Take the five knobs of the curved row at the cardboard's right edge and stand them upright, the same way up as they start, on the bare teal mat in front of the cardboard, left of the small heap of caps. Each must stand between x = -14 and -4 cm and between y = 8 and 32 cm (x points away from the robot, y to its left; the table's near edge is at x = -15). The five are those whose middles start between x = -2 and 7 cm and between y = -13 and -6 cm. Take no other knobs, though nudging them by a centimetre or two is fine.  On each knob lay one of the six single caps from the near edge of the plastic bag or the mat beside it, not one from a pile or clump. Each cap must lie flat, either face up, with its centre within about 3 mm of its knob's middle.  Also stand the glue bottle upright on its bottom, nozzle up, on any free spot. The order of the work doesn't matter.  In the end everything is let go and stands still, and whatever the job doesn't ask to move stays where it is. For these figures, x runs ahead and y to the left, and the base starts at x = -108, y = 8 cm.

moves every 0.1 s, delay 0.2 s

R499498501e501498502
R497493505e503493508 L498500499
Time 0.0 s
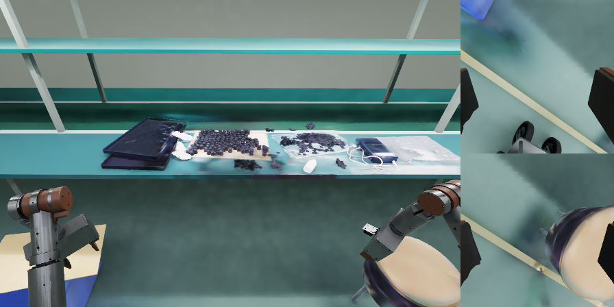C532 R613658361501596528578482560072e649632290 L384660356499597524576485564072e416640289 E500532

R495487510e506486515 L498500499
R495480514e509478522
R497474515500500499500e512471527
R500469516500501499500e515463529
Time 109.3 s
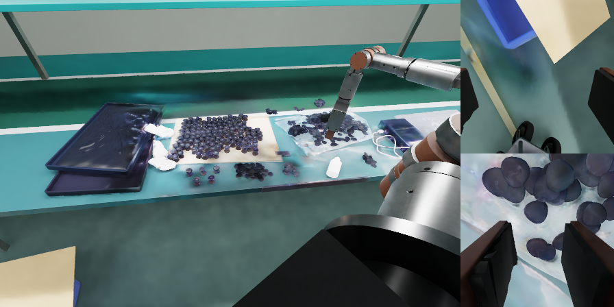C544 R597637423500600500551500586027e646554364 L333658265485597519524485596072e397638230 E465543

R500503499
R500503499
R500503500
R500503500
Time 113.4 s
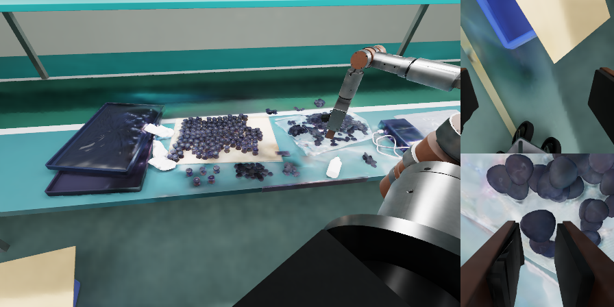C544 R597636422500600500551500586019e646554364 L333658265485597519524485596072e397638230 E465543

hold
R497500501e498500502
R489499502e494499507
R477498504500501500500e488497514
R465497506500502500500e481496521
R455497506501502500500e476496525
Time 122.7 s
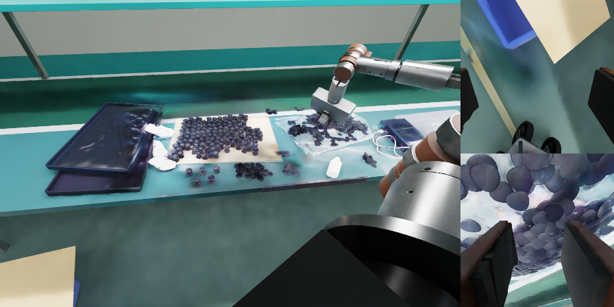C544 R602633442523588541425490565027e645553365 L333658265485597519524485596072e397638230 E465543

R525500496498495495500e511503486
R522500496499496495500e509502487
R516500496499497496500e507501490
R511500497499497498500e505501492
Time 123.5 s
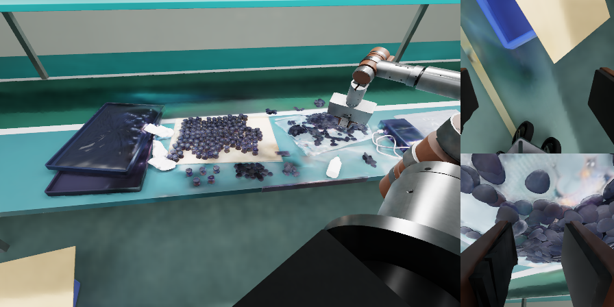C544 R616633439528587541417500556027e651555357 L333658265485597519524485596072e397638230 E465543

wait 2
R500503500
R500506500
R500507499
R500506499
R500506500
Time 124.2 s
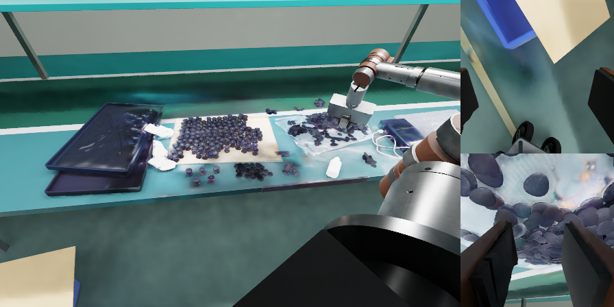C544 R616635439528587541417500556027e651555357 L333658265485597519524485596072e397638230 E465543

R500505500
R500505499
R500504499
R500504500
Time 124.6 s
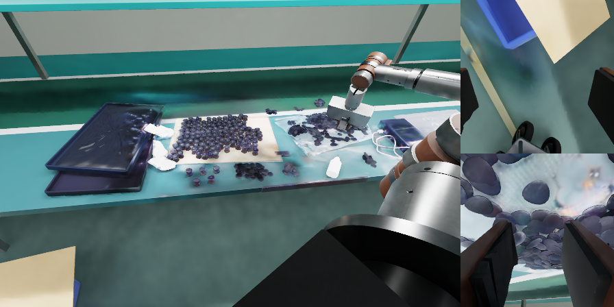C544 R616637439528587541417500556027e651555358 L333658265485597519524485596072e397638230 E465543

R500504500
R500503499
R500502500
R500503500
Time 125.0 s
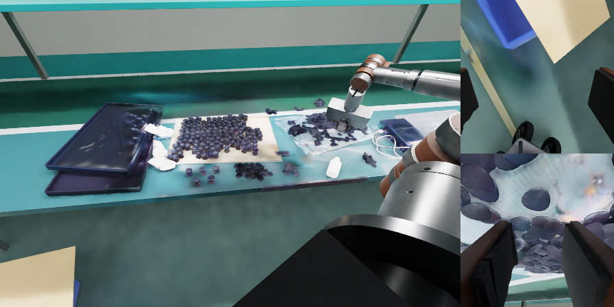C544 R616638439528587541417500556027e651554358 L333658265485597519524485596072e397638230 E465543

R500502499
R501502499
R500502500
R500502500
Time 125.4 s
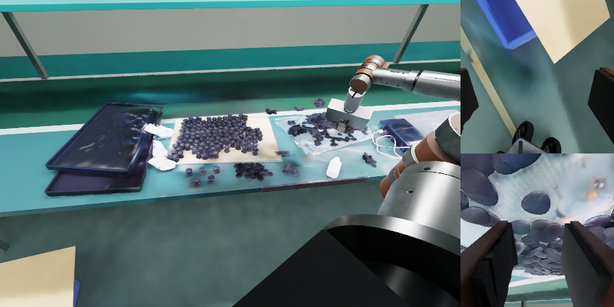C544 R616639439528587541417500556027e651554358 L333658265485597519524485596072e397638230 E465543

R500503500
R500503500
R500502500
R500502500
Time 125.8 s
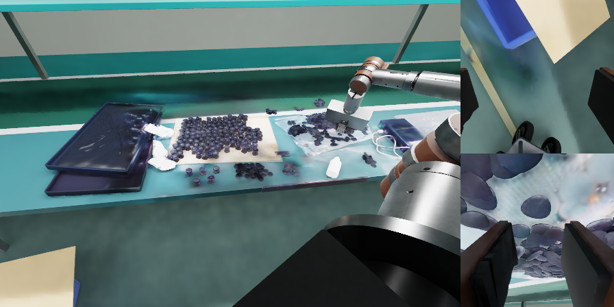C544 R616640439528587541417500556027e650554358 L333658265485597519524485596072e397638230 E465543

R500503500
R501502500
hold
hold
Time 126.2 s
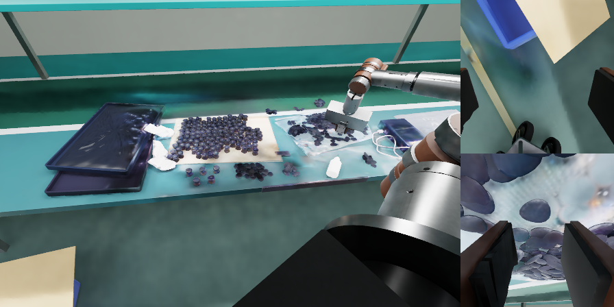C544 R616641439528587541417500556027e650554359 L333658265485597519524485596072e397638230 E465543

hold
R500502499
R501504500
R501504500
R501505500
R501506500
R501507500
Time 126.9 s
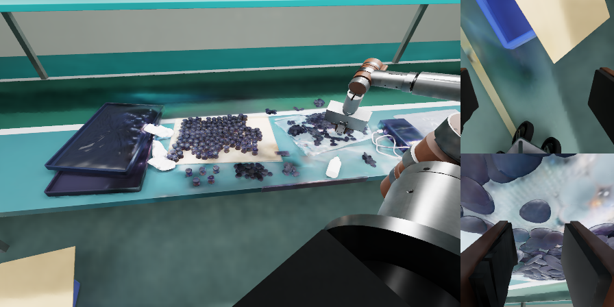C544 R616641439527587541417500556027e650554359 L333658265485597519524485596072e397638230 E465543

R500500500 B500500500
R500500500 B500500500
R502507499
R501499499
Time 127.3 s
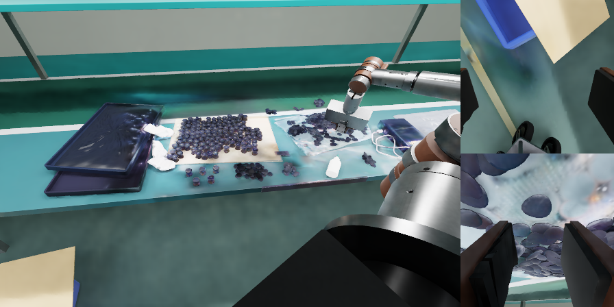C544 R616641439527587542417499556027e650554359 L333658265485597519524485596072e397638230 E465543

R500498501
hold
hold
R499503500
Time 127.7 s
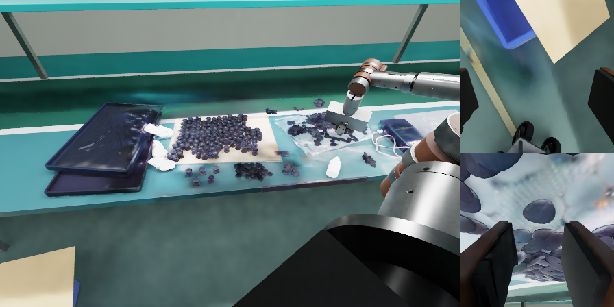C544 R616641439528587541417501556027e650554359 L333658265485597519524485596072e397638230 E465543

R499505501501500500500
R500504500
R500503500
R500503500
R500502500
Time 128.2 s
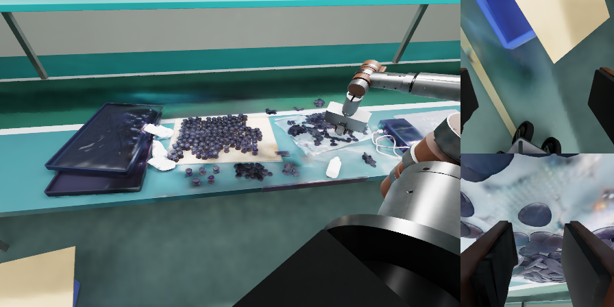C544 R616643439528587542417499556027e650554359 L333658265485597519524485596072e397638230 E465543

R500501500
R500501500
R500501500500500500487
R500501500500500500487
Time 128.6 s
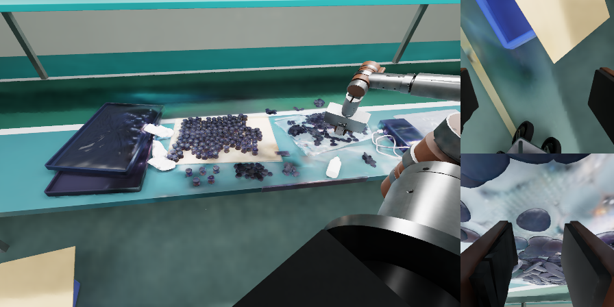C544 R616643439528587542417499556027e649553360 L333658265485597519524485596072e397638230 E465543

R500500500500500500495
R500500499500500500495
R501501500500500500495
R500495500500500500505
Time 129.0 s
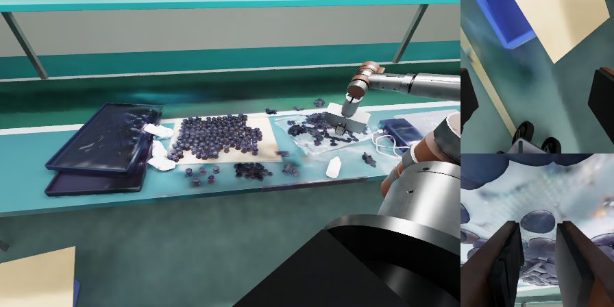C544 R616643439528586542417499556019e650554359 L333658265485597519524485596072e397638230 E465543

R500488499
R500486500
R500486501
R500486501
R500486500
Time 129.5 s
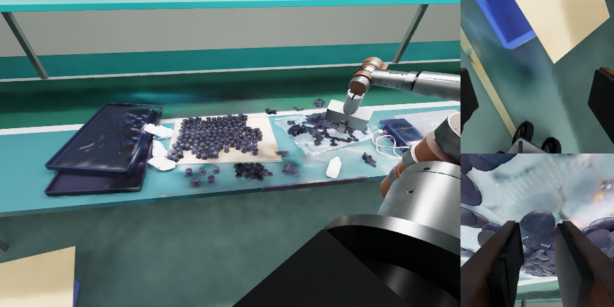C544 R616638439529586542417500556019e651554358 L333658265485597519524485596072e397638230 E465543

R500486500
R499490501
R499496501
hold
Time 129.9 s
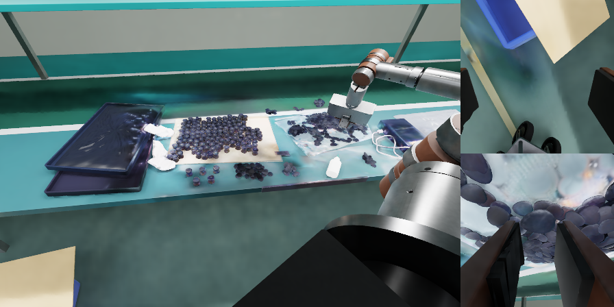C544 R616633439528586542417500556019e651555357 L333658265485597519524485596072e397638230 E465543

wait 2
R499500501e500500500
R496499502500502501500e497499504
R491498504500504502500e494498509
R485497508501505502500e489497515
R480496510501507503500e485496519
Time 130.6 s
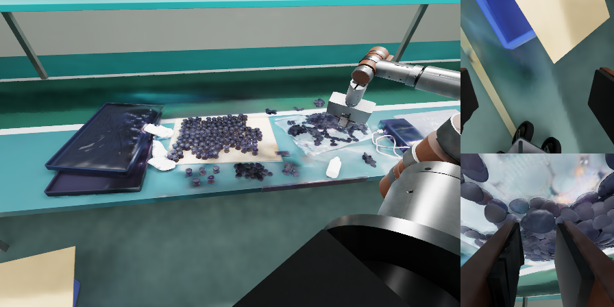C544 R614632440528587541419499559019e650555359 L333658265485597519524485596072e397638230 E465543

R475496510500509504500e481495523
R470495511500511505500e477495526
R465496510501512505500e474496528
R460497509500513505500e469496530
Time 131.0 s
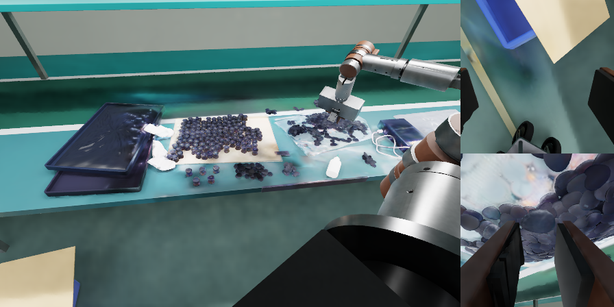C544 R604630444528588538429493570019e642553368 L333658265485597519524485596072e397638230 E465543

R454497507500513505500e464497531
R450497505500514505500e461497530
R443498501499516506500e455498531
R442500497499517505500e453499528
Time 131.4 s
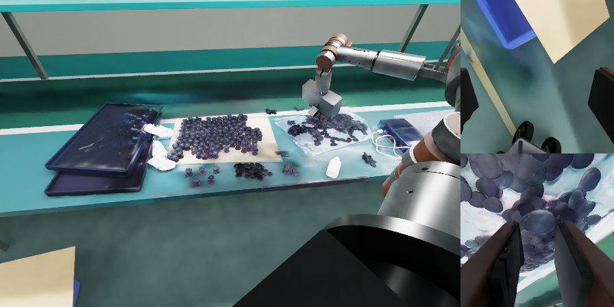C544 R586629447529590532447488584019e627552381 L333658265485597519524485596072e397638230 E465543

R437501492499516505500e448501527
R435502486498516505500e447503523
R434503481497517504500e444505520
R432505476497517503500e441506517
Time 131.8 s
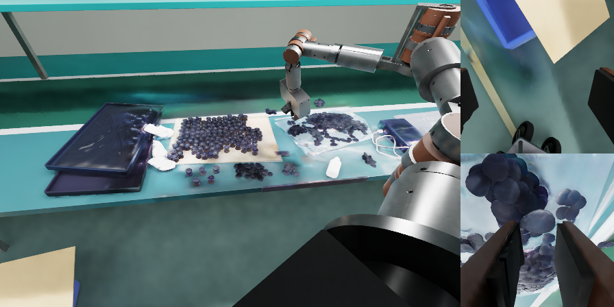C544 R560629443529593522472486595019e606552391 L333658265485597519524485596072e397638230 E465543

R432506469496518502500e440508513
R434506463496517501500e439509508
R436506460496516500500e441510504
R440505456495516499500e442511500
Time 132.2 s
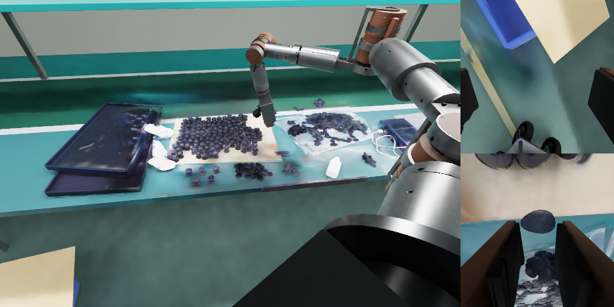C544 R532631430530595509501491600019e582555397 L333658265485597519524485596072e397638230 E465543

R444505453495515498500e445511496
R449504451496514497500e448511493
R453504448495513496500e450512490
R458503448495512495500e453512488
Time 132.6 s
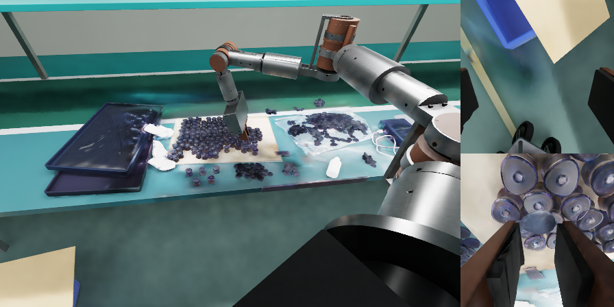C544 R508633410533594494526497597019e559559396 L333658265485597519524485596072e397638230 E465543

R464502452496511495500e459511486
R469501454497510495500e464510486
R474500457497508495500e468509486
R478499462497507495500e472508486
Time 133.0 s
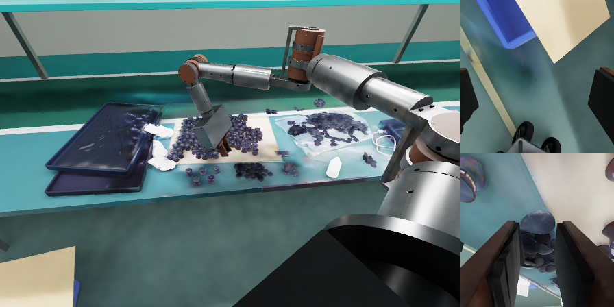C544 R492634389538591482543500590019e541564391 L333658265485597519524485596072e397638230 E465543

R482499467497506496500e476507487
R486499473498504497500e482505490
R491499481499503497500e486503492
R495500490e492502495
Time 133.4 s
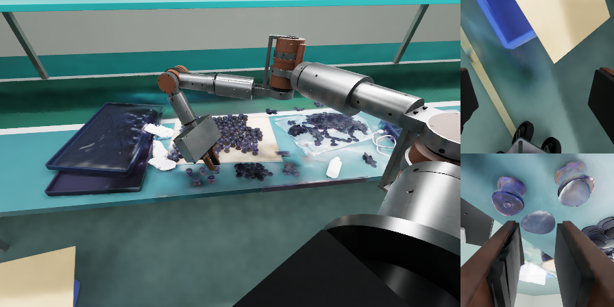C544 R484633375542587475551500586019e531567386 L333658265485597519524485596072e397638230 E465543

R498500496e497501498
hold
hold
hold
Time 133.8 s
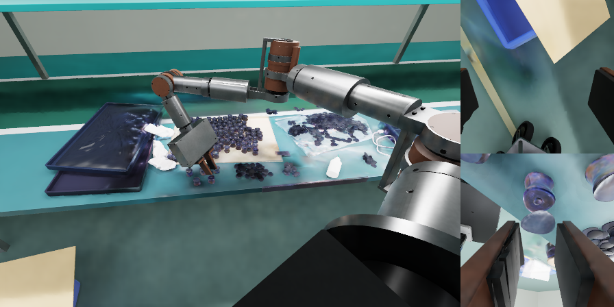C544 R483633372543587474552500585019e529568384 L333658265485597519524485596072e397638230 E465543

hold
R501505500
R502509499
R503509499
R502506499
R501505500
R501507500
